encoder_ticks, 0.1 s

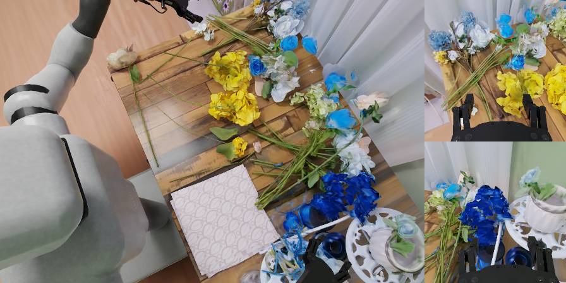R joints -7 20 29 -125 12 49 38, 466 -325 273, 92 25 -29, 27 -96 3, 72. L joints -3 46 -34 -104 -6 58 -66, 469 442 286, 78 -28 -56, -36 -93 -3, 72. Camera 240 -126 964, 12 24 -96, 90 -44 0
1967,2273,2375,620,2179,2602,2478,72,2015,2571,1662,863,1985,2708,1298,72

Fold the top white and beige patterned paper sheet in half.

1967,2273,2375,620,2179,2602,2478,72,2018,2570,1667,852,1985,2708,1297,72
